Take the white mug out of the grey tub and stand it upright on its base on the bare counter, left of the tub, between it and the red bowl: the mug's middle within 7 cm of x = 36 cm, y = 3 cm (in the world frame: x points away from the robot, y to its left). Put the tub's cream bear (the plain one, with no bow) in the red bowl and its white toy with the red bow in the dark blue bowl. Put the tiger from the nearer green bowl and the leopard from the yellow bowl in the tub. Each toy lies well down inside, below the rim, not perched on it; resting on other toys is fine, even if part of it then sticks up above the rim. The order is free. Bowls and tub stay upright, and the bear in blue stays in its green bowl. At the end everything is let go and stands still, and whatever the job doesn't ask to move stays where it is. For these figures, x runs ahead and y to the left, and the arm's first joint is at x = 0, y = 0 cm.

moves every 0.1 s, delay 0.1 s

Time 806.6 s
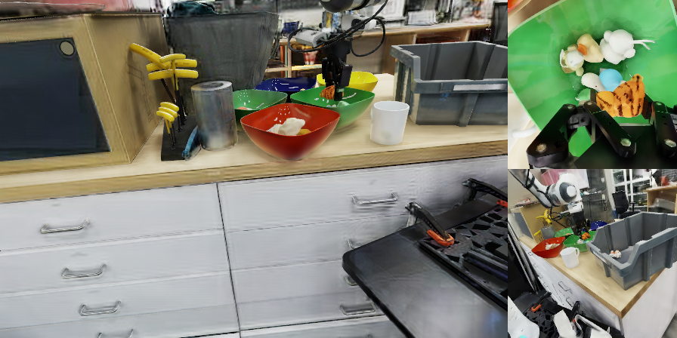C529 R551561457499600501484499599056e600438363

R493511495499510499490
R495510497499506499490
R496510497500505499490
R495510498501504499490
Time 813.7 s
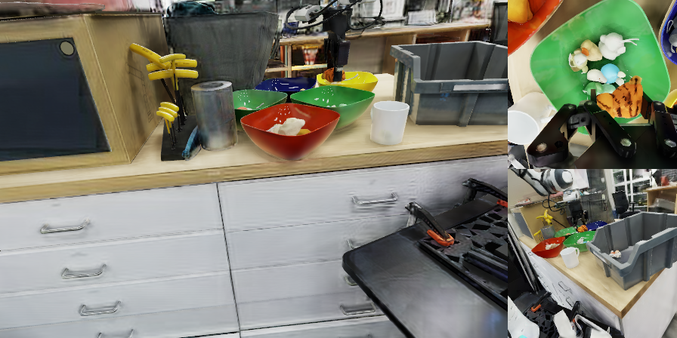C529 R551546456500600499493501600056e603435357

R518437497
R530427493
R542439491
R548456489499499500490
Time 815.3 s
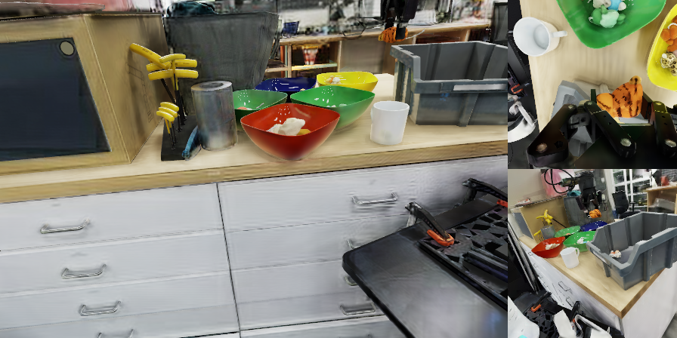C529 R590523456501600498491502600056e618430343

R544509488
R534507489
R535508489502498502490
R536508489502498502490
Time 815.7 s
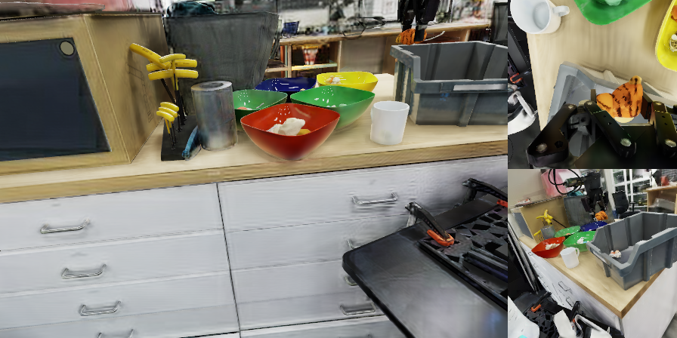C529 R602525455502600498491502600056e620430341

R542510488502498502490
R533508489
R534508489
R535508489
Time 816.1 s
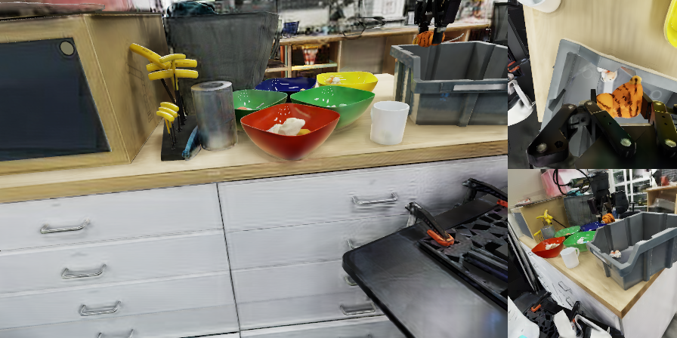C529 R613527455501600498490502599056e622430339

R541509489
R532508489
R533508489501498502490
R534509490501498502490
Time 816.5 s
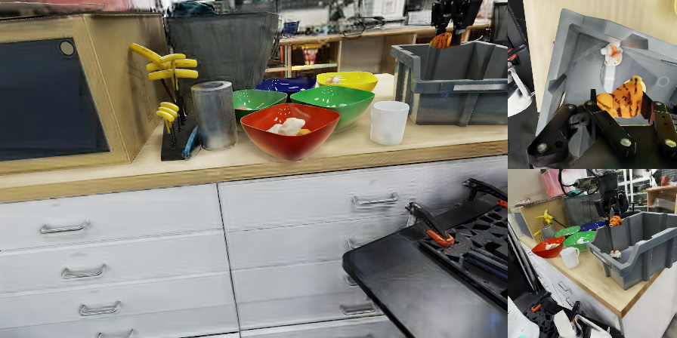C529 R625529454501600498490502599056e624430339

R540511490502498501490
R531510491
R530517491
R528524492
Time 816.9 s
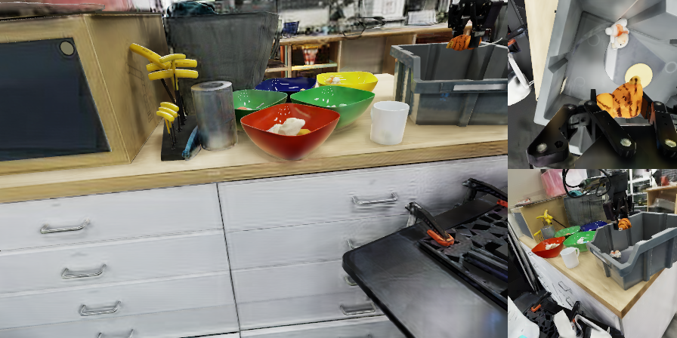C529 R636531453501600499488501599056e625430339

R531530492501498501490
R527540493
R520547494
R513552495
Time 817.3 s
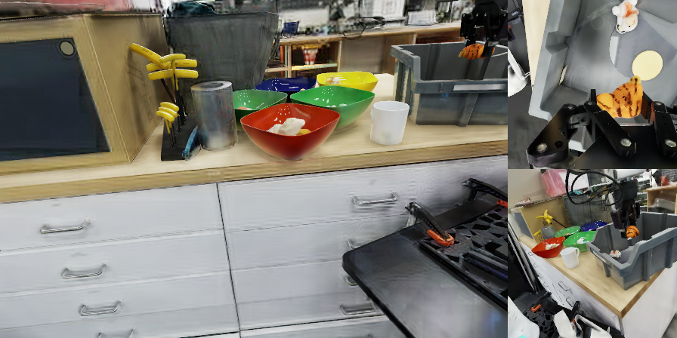C529 R645539452501600500487500599056e626431341

R505540496
R500540497
R497541498501500503490
R496544497501500503490
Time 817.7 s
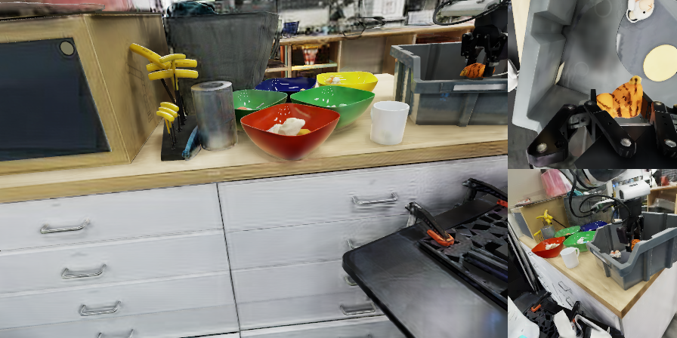C529 R648551452503600499486501599056e624432347

R497538496
R498534496
R498529496
R498525496501501503490
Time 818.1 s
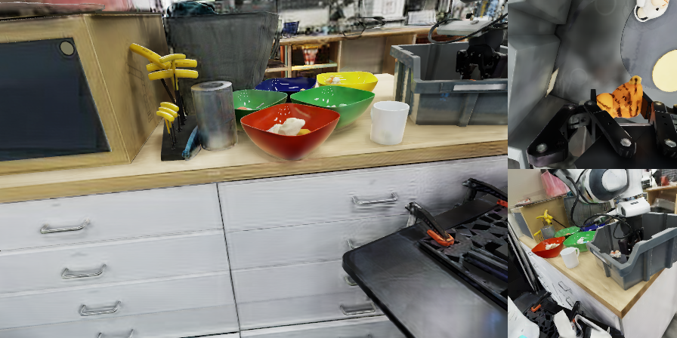C529 R648562452502600499485501599056e622433354

R498520496
R499517496
R499514496
R498513496
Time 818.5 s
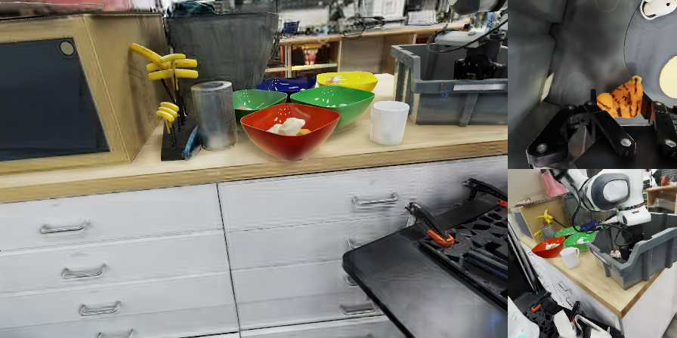C529 R648568452502600499485502599056e621434358

R497512495
R497512495
R497512495
R497509496502501502520
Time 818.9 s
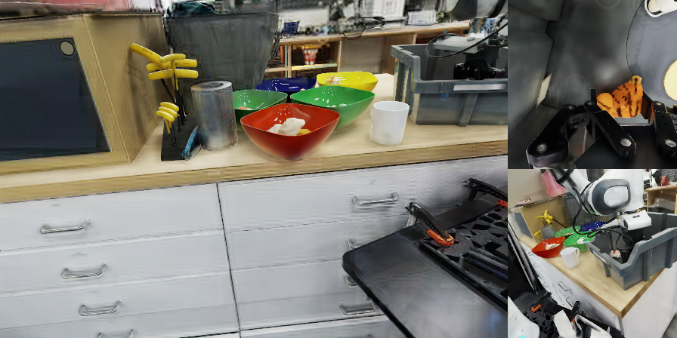C529 R648571452502600499485502599056e621435361

R497506496502501502520
R496504495501501502520
R496503495501501502513
R496502495
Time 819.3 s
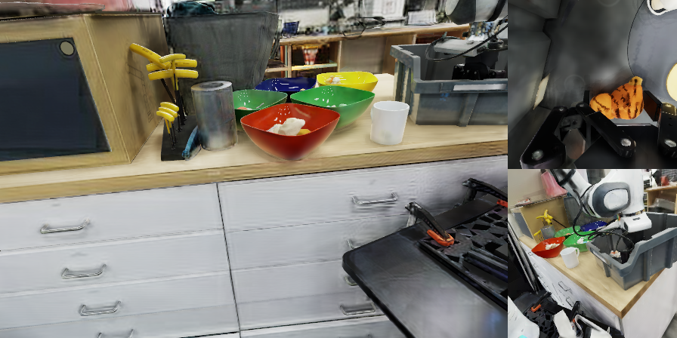C529 R648572452502600499485501599073e620435362

R496502496
R497500496
R498499497
R498498499
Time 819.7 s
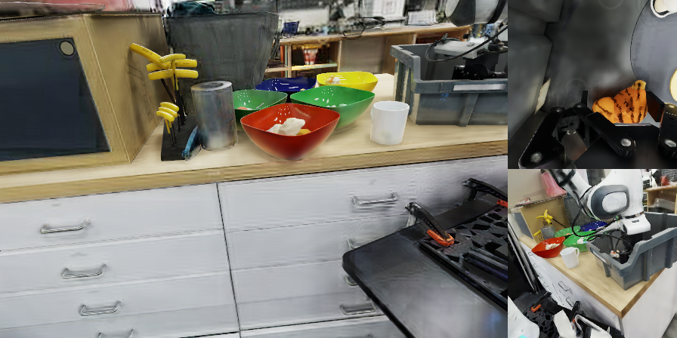C529 R648573451501600499486501599075e620435362

R499497499
R499497500
R499497499
hold
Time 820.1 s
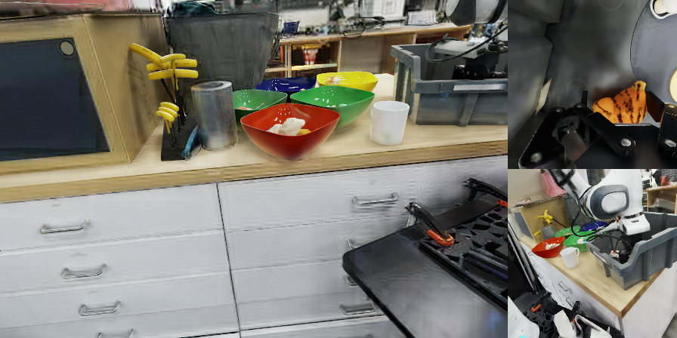C529 R647573451500600500486500599075e620435361

hold
hold
hold
hold
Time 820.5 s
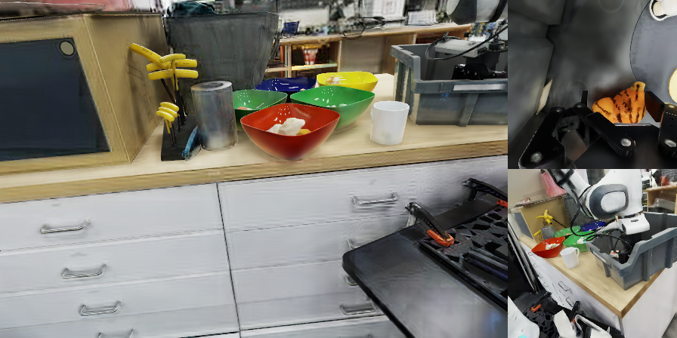C529 R647572451500600500486500599075e621435360

hold
R500480500500500501500
R500460500500500503500
R492448502500499507500
R486442504499498511500
R475455508499498514487
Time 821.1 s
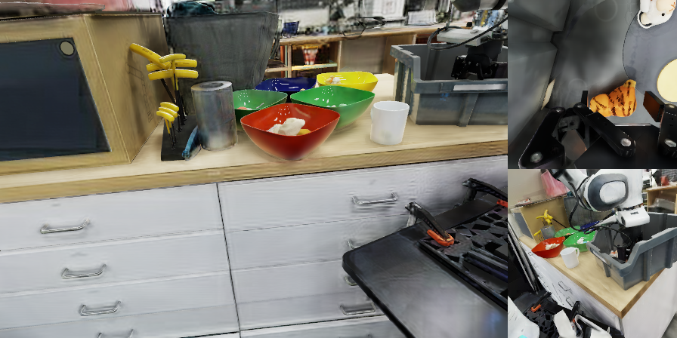C529 R645564451496600501485498599075e622433355

R466471511499498516487
R463486513498498515490
R471496511498498510500
R474499512498498508500
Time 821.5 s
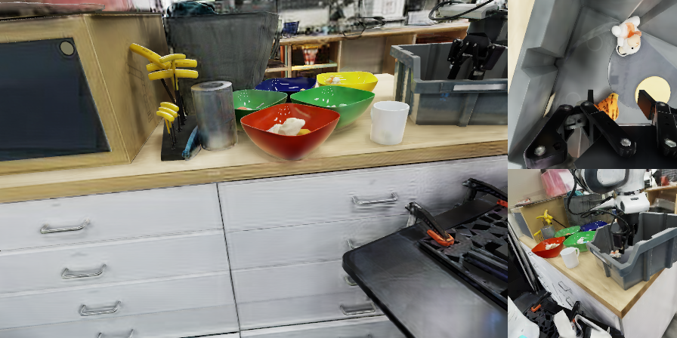C529 R637554453480598502484495599062e624432350

R478501512498498507500
R479501513497498507500
R482501513497498506500
R484501512497499504500
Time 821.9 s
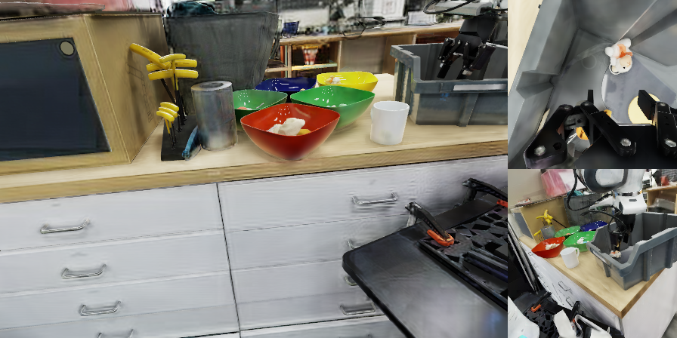C529 R630553454472596502483493598062e623432351

R486501512497499503500
R487501511498499503500
R488501510498499504500
R488502510498499504500
